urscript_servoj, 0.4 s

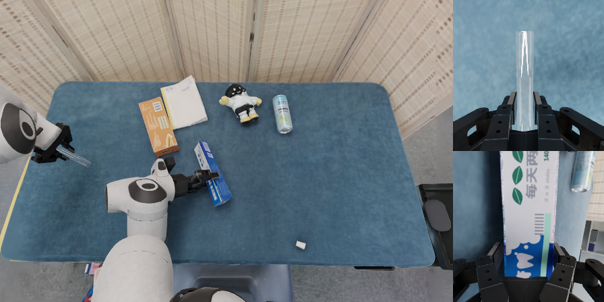R joints 82 48 -34 -105 -27 116 -1, 462 60 50, 36 -75 -55, 25 -49 84, 57. L joints 22 12 6 -124 -2 136 96, 494 508 152, 0 -1 -100, -93 38 0, 19. Camera 217 -11 868, 40 3 -92, 6 -100 0
servoj([1.4391, 0.8458, -0.5925, -1.8278, -0.4672, 2.0184, -0.0161]) # right
rq_move(83) # right
servoj([0.3804, 0.2148, 0.1098, -2.1714, -0.0387, 2.3802, 1.6806]) # left
rq_move(199) # left

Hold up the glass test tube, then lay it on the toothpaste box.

servoj([1.4163, 0.7732, -0.5508, -1.8313, -0.4047, 2.0547, -0.0479]) # right
rq_move(38) # right
rq_move(255) # left
